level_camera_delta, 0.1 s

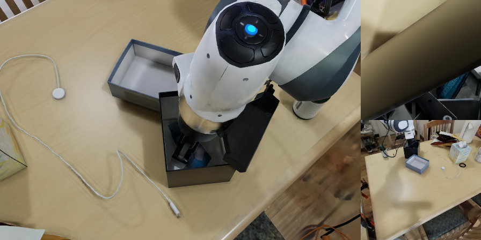R 18 557 231, -15 99 6, -45 -1 -89, 68. Camera 567, 1 89 46, 100 -1 0

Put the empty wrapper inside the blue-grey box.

R500498501500500500459
